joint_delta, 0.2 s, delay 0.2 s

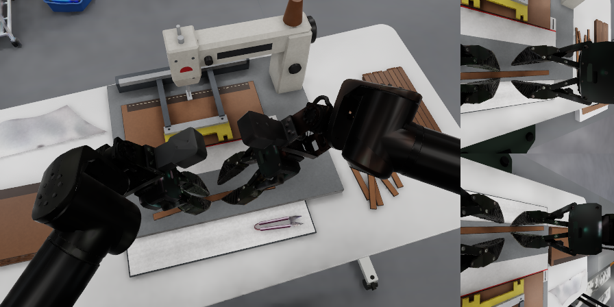R joints -53 -34 64 -99 -24 41 47, 447 48 109, 0 68 -73, 100 0 0, 30. L joints -37 39 -44 -107 -5 44 -73, 443 89 97, 0 -54 -84, -100 -1 0, 14. Camera 148 106 834, 46 -11 -88, -23 -97 0

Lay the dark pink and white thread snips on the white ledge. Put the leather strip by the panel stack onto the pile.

R509505506514506486496497 L500500500500500500500494
